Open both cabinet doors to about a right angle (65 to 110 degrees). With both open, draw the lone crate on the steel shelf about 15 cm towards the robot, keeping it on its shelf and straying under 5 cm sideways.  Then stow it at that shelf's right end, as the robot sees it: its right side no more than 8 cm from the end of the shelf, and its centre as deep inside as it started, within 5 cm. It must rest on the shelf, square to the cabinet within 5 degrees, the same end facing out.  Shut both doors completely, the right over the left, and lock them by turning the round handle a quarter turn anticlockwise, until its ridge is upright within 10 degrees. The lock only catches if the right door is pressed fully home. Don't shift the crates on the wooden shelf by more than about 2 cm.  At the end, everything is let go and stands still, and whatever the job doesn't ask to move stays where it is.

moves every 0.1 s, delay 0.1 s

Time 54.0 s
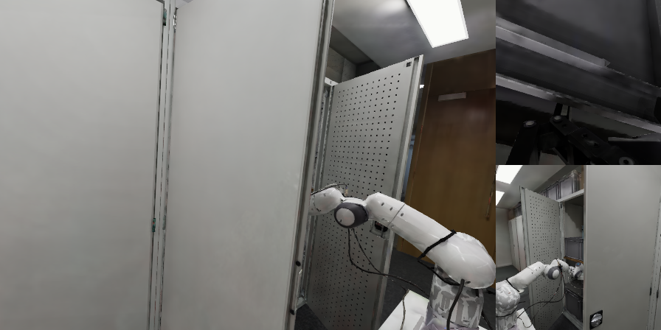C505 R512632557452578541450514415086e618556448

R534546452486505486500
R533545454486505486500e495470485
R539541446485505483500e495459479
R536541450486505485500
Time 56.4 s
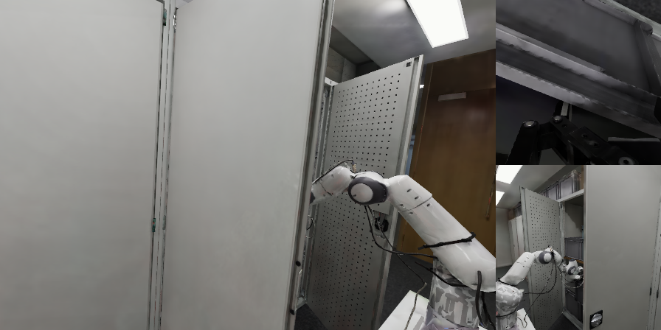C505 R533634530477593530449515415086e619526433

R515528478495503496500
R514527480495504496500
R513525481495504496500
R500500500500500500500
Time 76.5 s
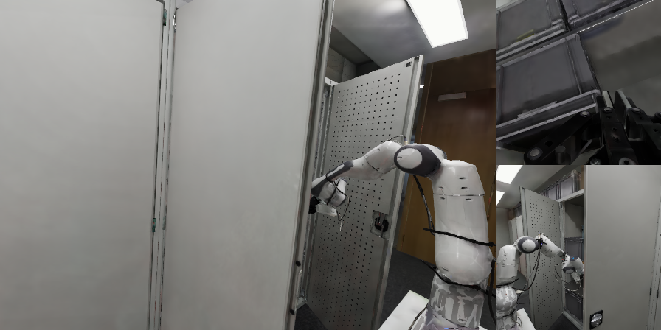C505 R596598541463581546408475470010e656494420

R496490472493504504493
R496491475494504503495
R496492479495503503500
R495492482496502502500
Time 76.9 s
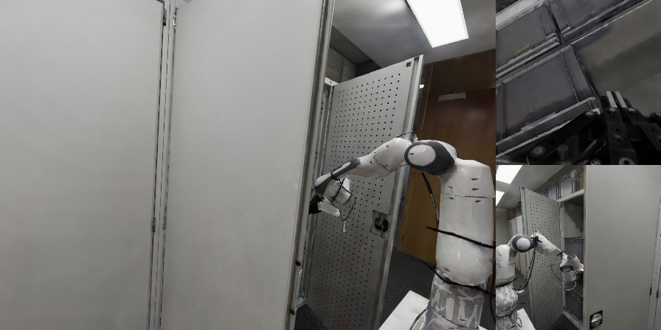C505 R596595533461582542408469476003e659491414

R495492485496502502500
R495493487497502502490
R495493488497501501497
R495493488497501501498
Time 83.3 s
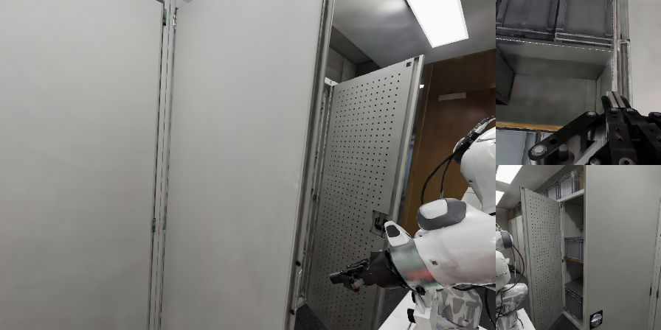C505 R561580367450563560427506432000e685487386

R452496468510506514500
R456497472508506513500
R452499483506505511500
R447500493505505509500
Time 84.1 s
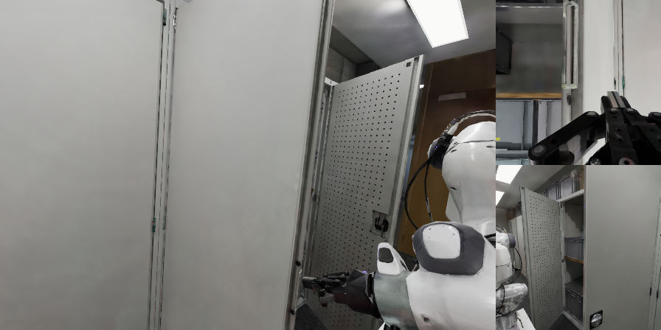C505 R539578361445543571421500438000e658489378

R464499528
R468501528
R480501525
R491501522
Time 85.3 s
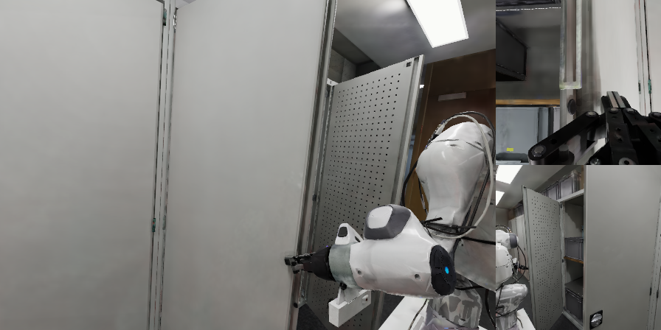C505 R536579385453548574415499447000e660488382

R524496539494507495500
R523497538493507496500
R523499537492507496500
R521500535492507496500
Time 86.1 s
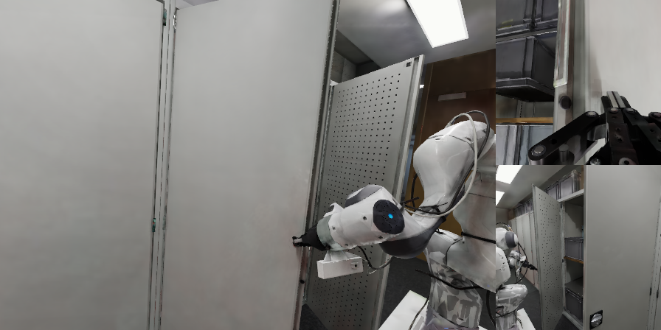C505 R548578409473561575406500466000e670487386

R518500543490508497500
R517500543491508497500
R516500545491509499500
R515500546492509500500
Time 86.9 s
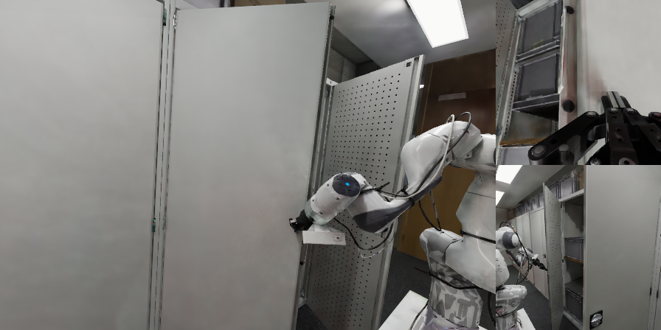C505 R556578437489571570401497487000e674486390

R507501542494507503500
R505500543494507504500
R502499541494507504500
R499499543494507504500
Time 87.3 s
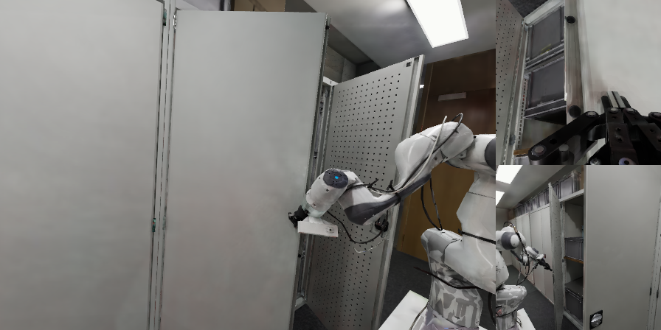C505 R559579450492573568400493496000e674486391

R496499545495508504500
R493501543495507503500
R490503546495508503500
R488504548495508503500
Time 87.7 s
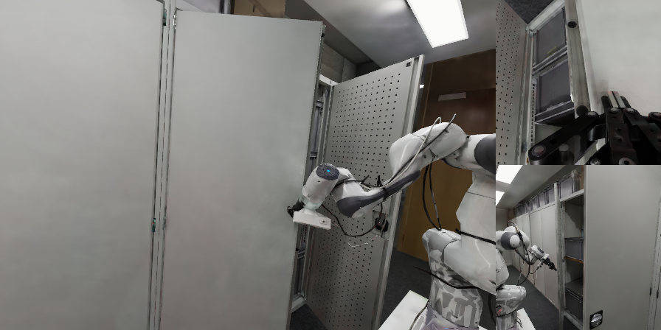C505 R561578462495576565401489505000e672486393

R488504546496508503500
R486505548496507504500
R485506550497507505500
R485506547497506505500
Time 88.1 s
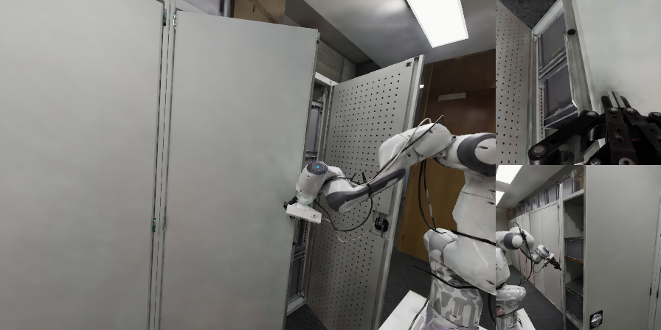C505 R560578475498578563402485515000e667487396

R484508549498506505500
R482510549499506506500
R481511547499506506500
R480512548500506507500
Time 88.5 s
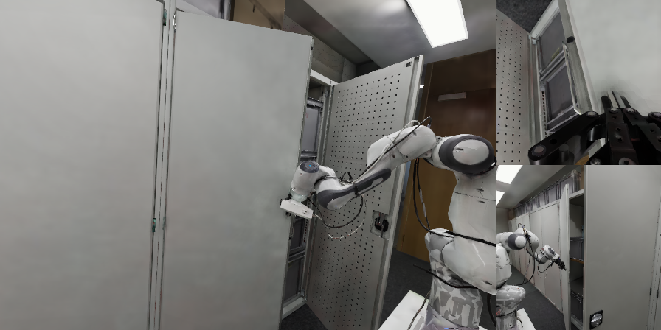C505 R558580488498578562404480522000e660488400

R479512549500507508500
R479512547501507508500
R478512548501507508500
R476512549501507509500
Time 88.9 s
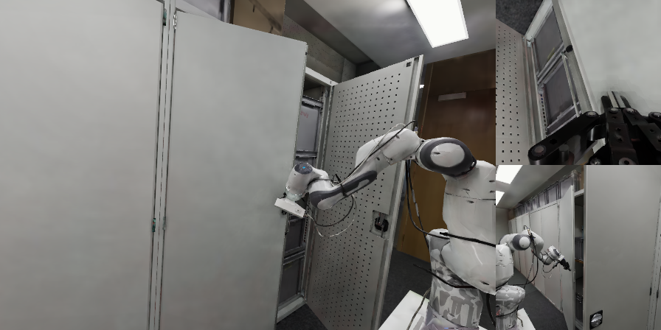C505 R555583501496578562407474527000e652491404

R477511544501506508500
R475511546501506509500
R474511548501507509500
R477509540501506508500
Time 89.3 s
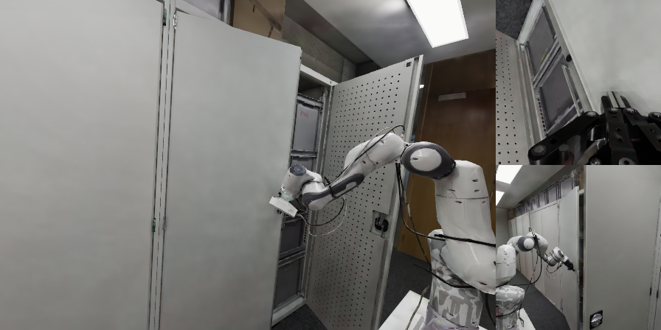C505 R551586512494578562411468532000e645495409

R475509542502506509500
R473509544503506510500
R472509546503506511500
R471509547503506511500
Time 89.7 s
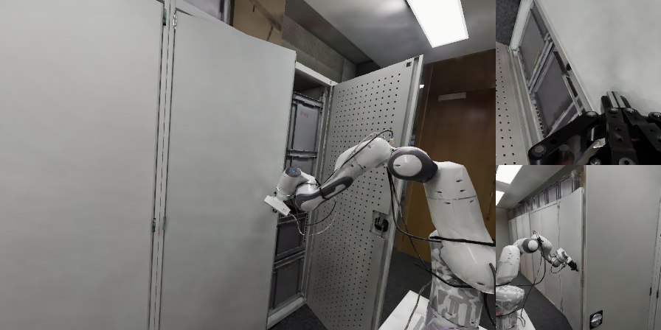C505 R546589523492577563416461537000e638499415

R471509546502505511500
R471509544502505510500
R471508540502504510500
R471507537503504509500
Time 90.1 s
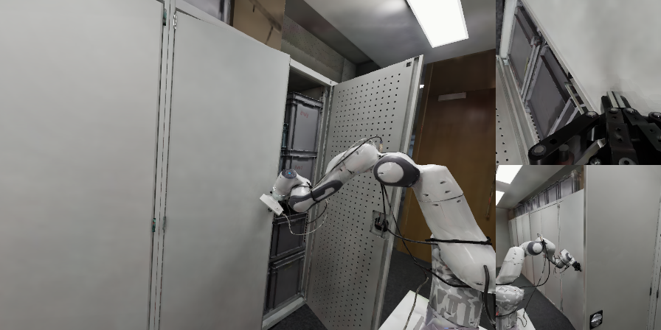C505 R541592534488576564422453541000e632506420

R472506533502504509500
R473505531502504509500
R474504528502503508500
R475504526502503508500
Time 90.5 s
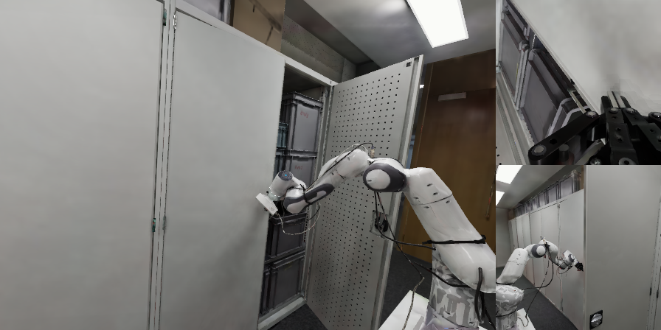C505 R536594542485574566427447543000e627512425

R479503519501502506500
R481503517501502506500
R482502515501501505500
R483501514501501505500
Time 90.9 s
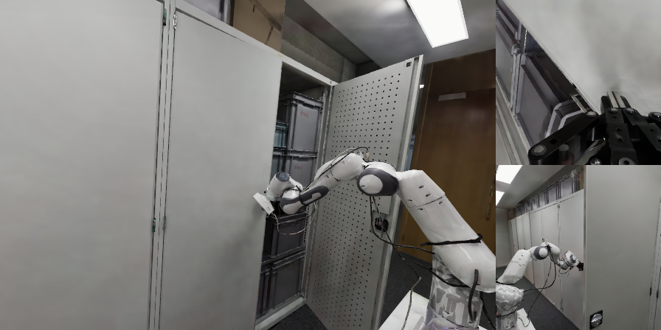C505 R533595547484573566430444545000e624516428

R485500512501501504500
R485501511501501504500
R485501511501501504500
R486501511501501504500
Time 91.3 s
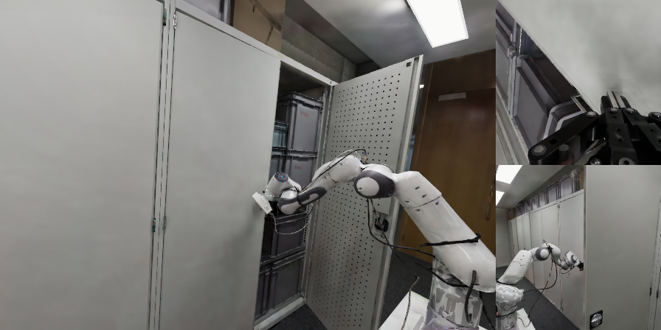C505 R531595549483572567432442545000e623519430

R487501510501501504500
R487501510501501504500
R488501508500500504500
R489500506500500503500
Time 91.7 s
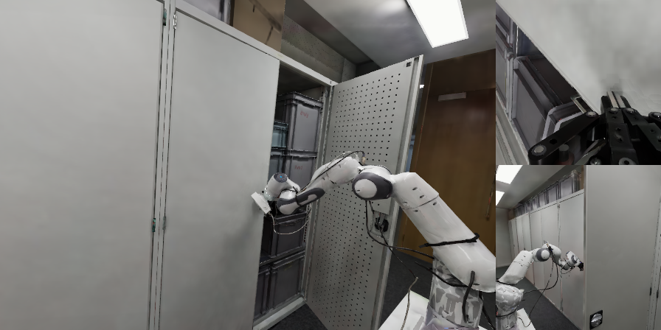C505 R530596551482572567433441546000e622520431

R491499505
R491499504
R492499504
R492499503
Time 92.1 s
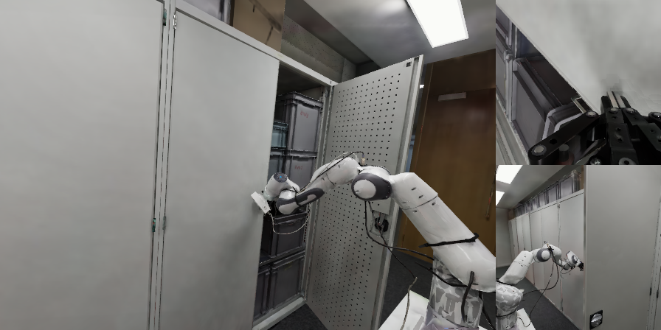C505 R529596552482572567434441546000e622521432

R493500503
R494500503
R496500502
hold
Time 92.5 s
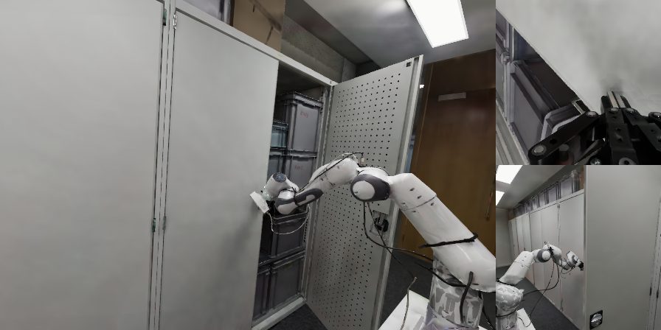C505 R527596552481572567435440546000e622522432

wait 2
R502500499
R502500499
R502500499
R502500499
R502500499
R502500499
R501500498
R501500498
R501500498
R501500498
R501500498
R501500498
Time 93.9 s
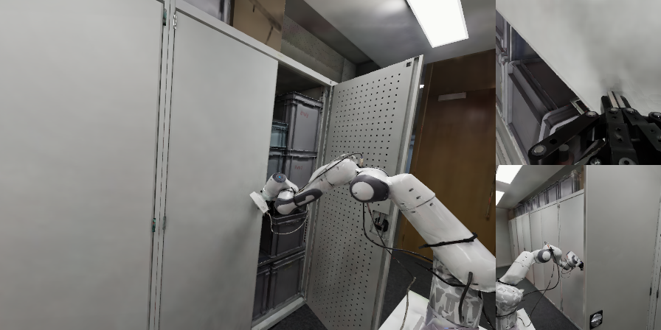C505 R527596553480571567435439545000e621523433

R501500498
R502497495
R503494492
R511488485498499500500
R519483478496498500500
R531483474493496500514
R542484472490495501505
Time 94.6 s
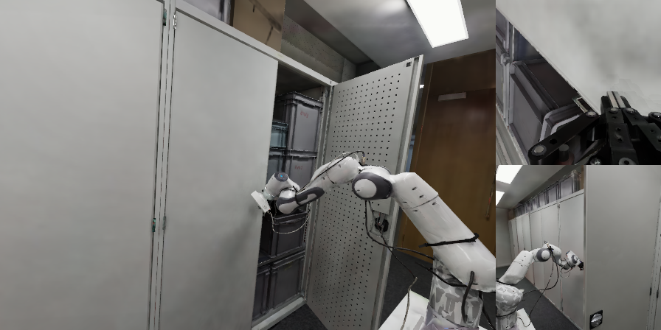C505 R529594550479572566434440545001e624519431

R544488474489494501500
R549492476488493501500
R551495477488492501507
R552498477487492501506
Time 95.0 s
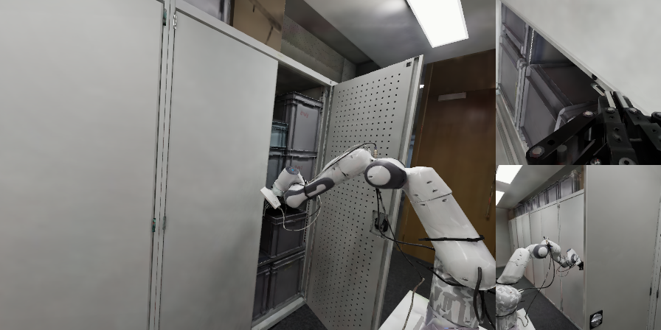C505 R540591545474579556432444547006e634509430

R540499481490494501500
R540498481490493501505
R541499480490493501506
R546499479488492501500
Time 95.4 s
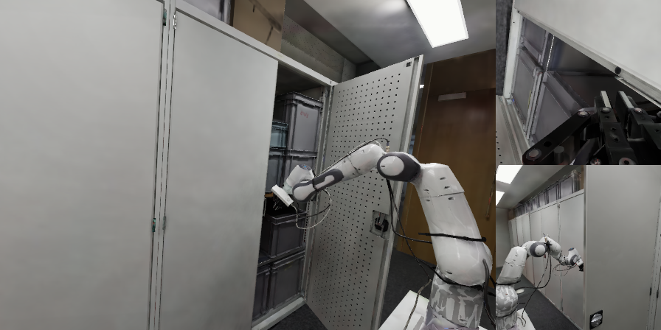C505 R552590541469584545430448548015e645503429

R539499484491494500500
R541498482490496501505
R541498478489497502505
R545499475487498502500
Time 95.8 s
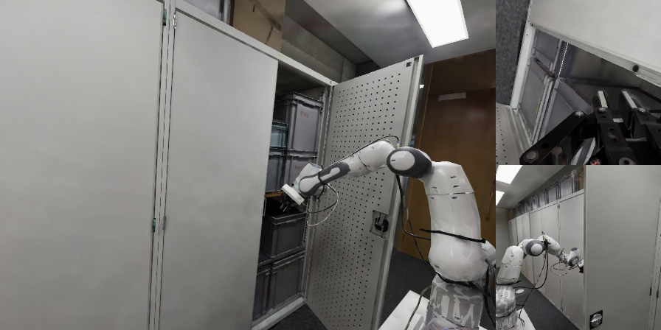C505 R563590538464586535428450548021e652498427

R537498480490498501500
R538497479491501503505
R538497476490504505505
R542498472488506506500
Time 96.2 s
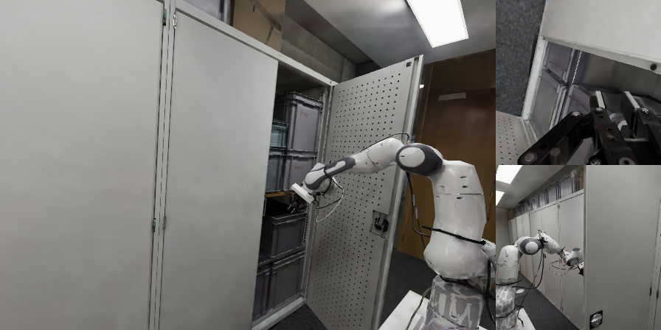C505 R574590533460588527430452552025e658495422

R534498477491505504500
R535496476491506505500
R536496473490508506500
R541496471489509508500
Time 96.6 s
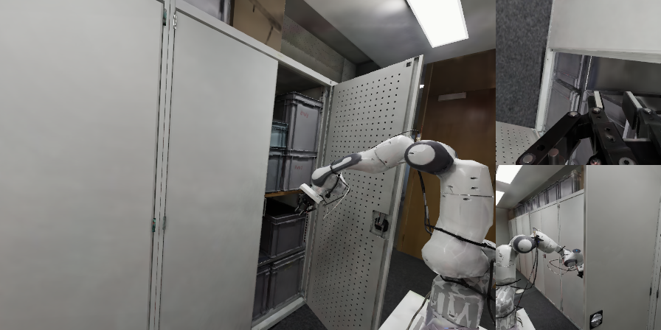C505 R584590528456587522436452561027e662492416

R533496477492507506500
R535495477492508506508
R536495475490509507508
R541495472489510509506
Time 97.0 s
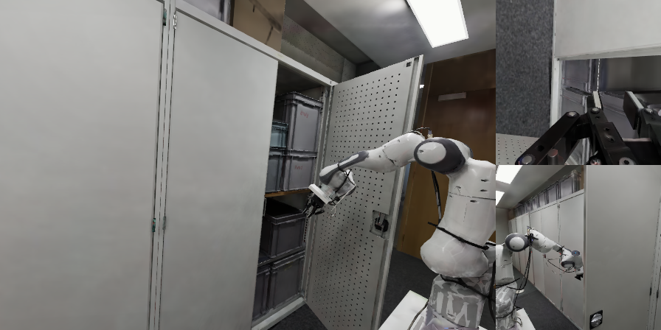C505 R594591522451585519445453569032e665489409

R533494478491507507500
R535493477491507507500
R535493476490508508500
R539494473489510510500
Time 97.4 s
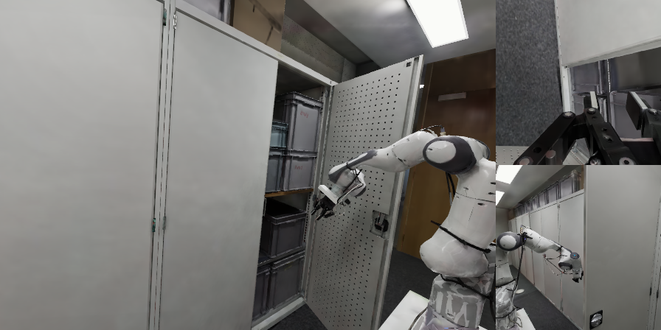C505 R605591516447583517455456577035e667488402

R530494479492508508500
R532493478492508508508
R532492476491508509508
R537492474490510510506
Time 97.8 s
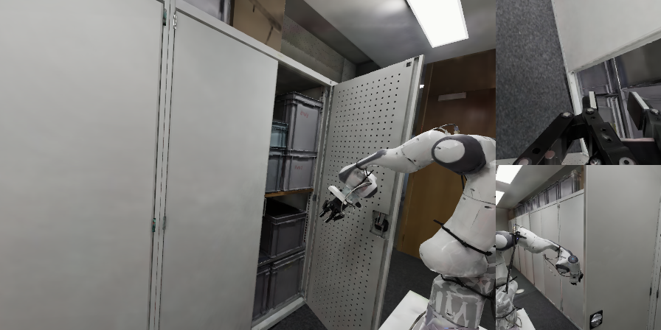C505 R615591510442580515465459584041e670487396

R530492479492508508500
R531492479492508509500
R532493479492509510500
R538493477492510511500
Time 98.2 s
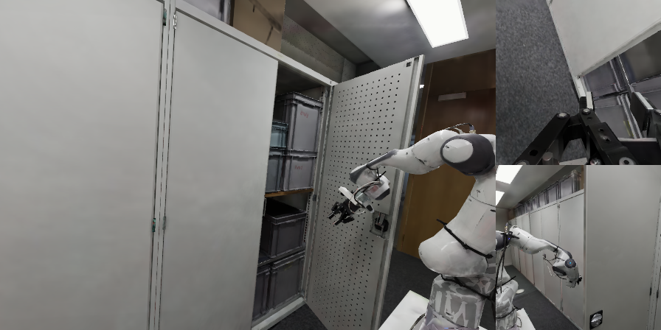C505 R625591505438577515476463590044e673486390

R530493482493508509500
R531493482494509510500
R532492481494510510500
R538493480494511512500
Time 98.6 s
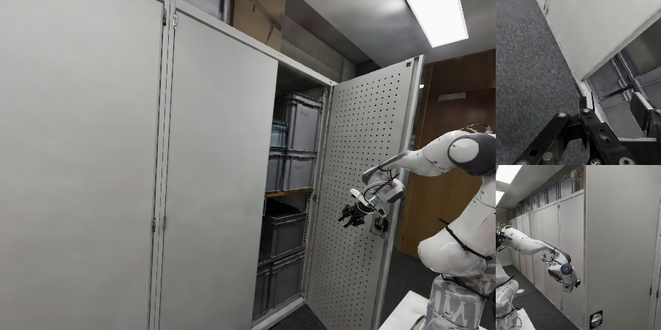C505 R636591500433573517487466593044e675487384

R531493483495509510500
R532492483495510510500
R533492483495510511500
R538493481495512512500
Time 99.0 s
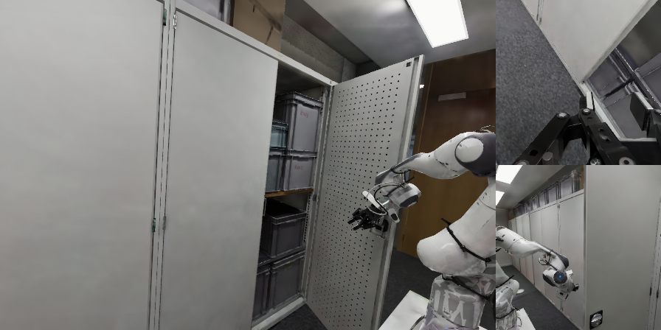C505 R647591495430568521499470595044e677487379

R530493484495509510500
R532493483495509510500
R534493483495510510500
R540494481494511511500
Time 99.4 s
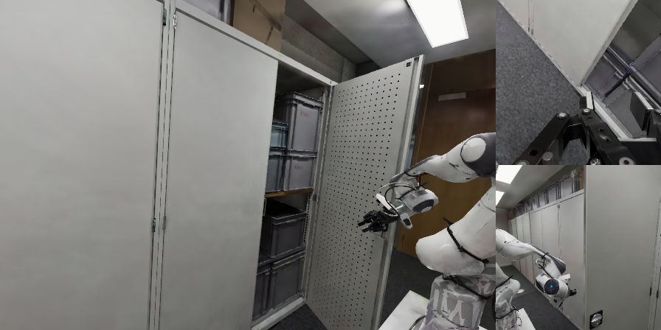C505 R657591491426562527513473595044e678488375

R533494483495508509500
R534495482494508509500
R536495481494509510500
R541496479493510511500
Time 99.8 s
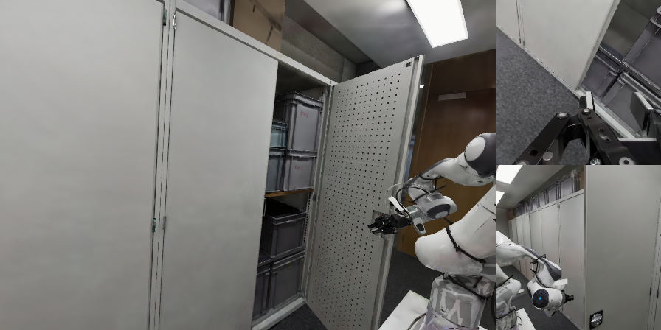C505 R668591487424556534525477594044e679489372

R534496482493508509500
R535496482493509509500
R537497481492509510500
R542497479491510511500
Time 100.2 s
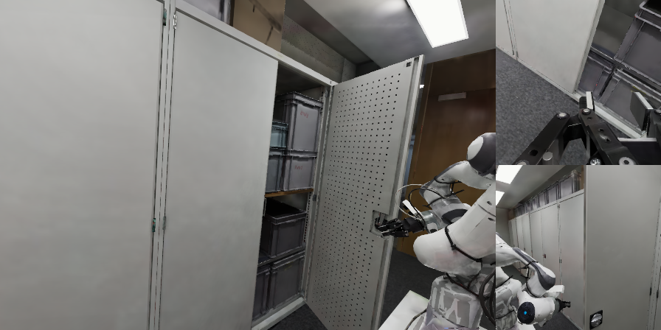C505 R678591483424551540536481591044e679489370

R535498482492508510500
R537499484490509510500
R540500484489509511500
R543501485488509512500
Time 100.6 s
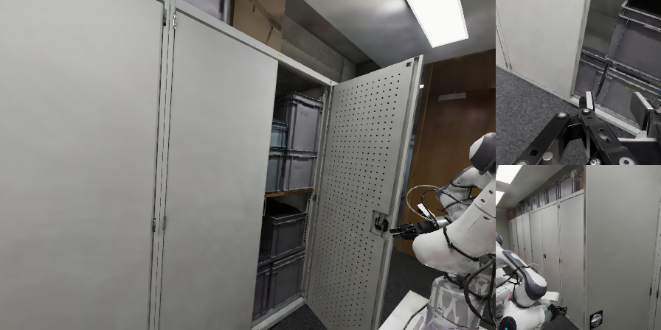C505 R688590478424545547547487587044e680489370

R548502488485510514500
R550504492481511516500
R547506500477510517500
R544508506475509518500
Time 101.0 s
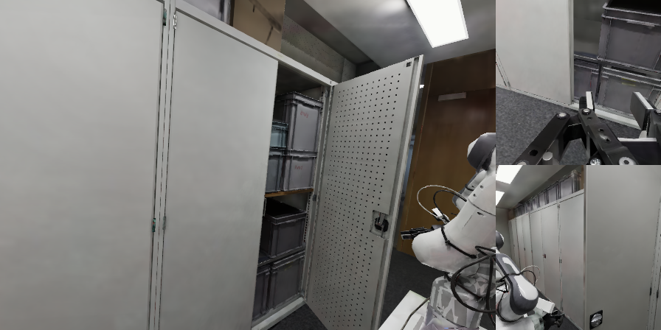C505 R700590476425539553558500581044e683489374

R541508511474508519500
R539509515474509519500
R539510517474509519500
R538510517473508519500
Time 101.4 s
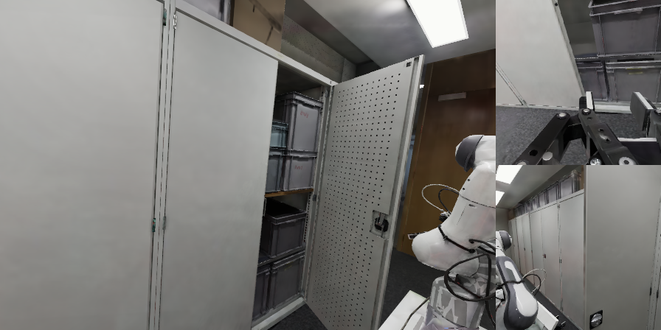C505 R710591478424537554564525572044e688488387

R538509517473508519500
R538509517474508519500
R538509517474508519500
R538509517474508519500
